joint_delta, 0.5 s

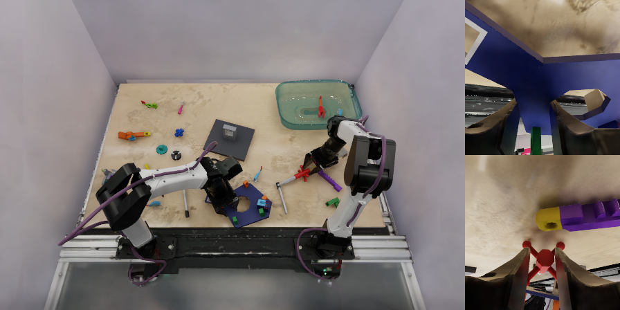R joints -9 110 71 -59 -10 51, 291 -287 27, -11 20 -97, -87 -49 0, 32. L joints -55 95 58 -45 9 -83, 124 20 48, -6 -20 -98, 46 -87 15, 34. Camera -155 12 954, 48 0 -87, 0 -100 0

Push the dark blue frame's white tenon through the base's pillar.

R498500500500497498468 L500500500499500500466
